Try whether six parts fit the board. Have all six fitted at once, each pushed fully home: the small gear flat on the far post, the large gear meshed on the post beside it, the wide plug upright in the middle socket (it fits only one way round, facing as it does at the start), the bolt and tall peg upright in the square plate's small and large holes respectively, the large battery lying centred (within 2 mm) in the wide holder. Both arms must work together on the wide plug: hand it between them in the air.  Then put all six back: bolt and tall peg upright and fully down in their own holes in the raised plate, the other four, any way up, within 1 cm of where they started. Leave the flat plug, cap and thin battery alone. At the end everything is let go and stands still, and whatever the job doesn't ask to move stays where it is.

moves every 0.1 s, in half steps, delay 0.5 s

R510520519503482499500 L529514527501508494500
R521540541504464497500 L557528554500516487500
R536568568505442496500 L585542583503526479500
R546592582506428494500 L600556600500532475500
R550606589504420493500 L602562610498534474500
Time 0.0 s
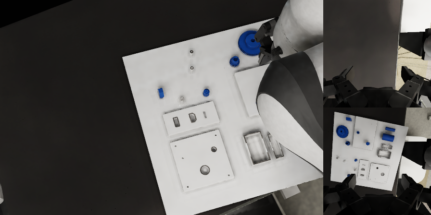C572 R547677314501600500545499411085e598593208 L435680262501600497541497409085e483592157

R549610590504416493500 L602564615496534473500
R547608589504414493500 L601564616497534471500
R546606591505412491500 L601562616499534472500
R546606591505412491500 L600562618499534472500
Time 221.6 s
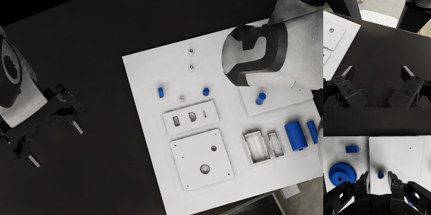C572 R560744350501600503528503404036e563595274 L456710296531588463423500436085e461591219

R471370423496504500540
R467372409497504501538
R471390411497504501530
R476406419498504499521
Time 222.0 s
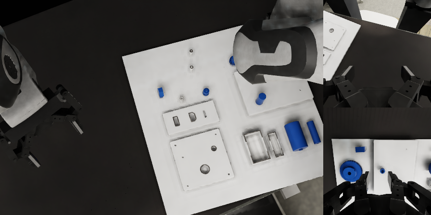C572 R560731351502600503529502404039e573590265 L456710296531588463423500436085e461591219

R495440443499504497513
R509470466501504494505
R519492483499504493500
R523504492499504490500
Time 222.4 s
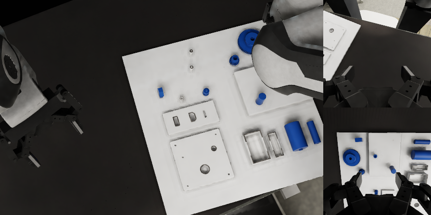C572 R554713342501600501529501404072e590586250 L456710296531588463423500436085e461591219

R522508494499504490500
R521506495499504490500
R517504498498504492500
R511502501498504495500
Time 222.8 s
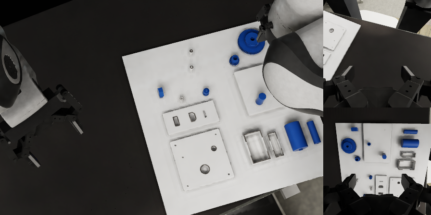C572 R551704335497600502530503405085e601587241 L456710296531588463423500436085e461591219

R505500503
R503500504
R502500505
R500500504
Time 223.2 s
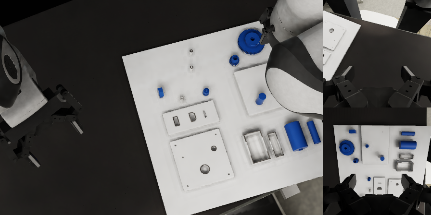C572 R553705334501600501529501404085e601587240 L456710296531588463423500436085e461591219

R500500504
R500498504
R500498504
R500498504
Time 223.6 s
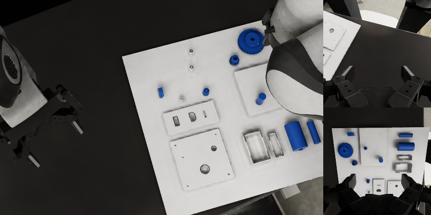C572 R554705334502600501527501404085e601587240 L456710296531588463423500436085e461591219

hold
hold
hold
hold
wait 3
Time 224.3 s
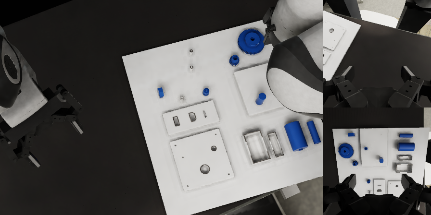C572 R554705335502600501527501404085e601587240 L456710296531588463423500436085e461591219

hold
hold
hold
hold
hold
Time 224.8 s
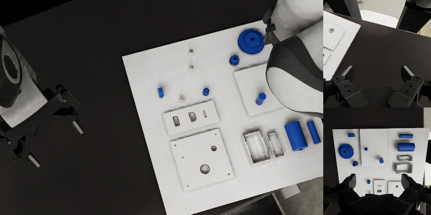C572 R554705335502600501527500404085e601587240 L456710296531588463423500436085e461591219

hold
hold
hold
hold
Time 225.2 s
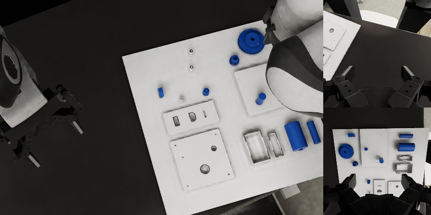C572 R554705335502600501527500404085e601587240 L456710296531588463423500436085e461591219

hold
hold
hold
hold
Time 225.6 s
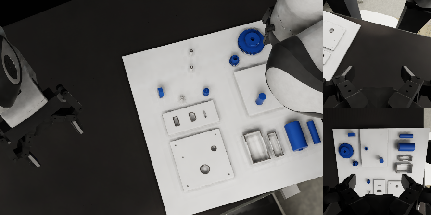C572 R554705335502600501527500404085e601587241 L456710296531588463423500436085e461591219

done
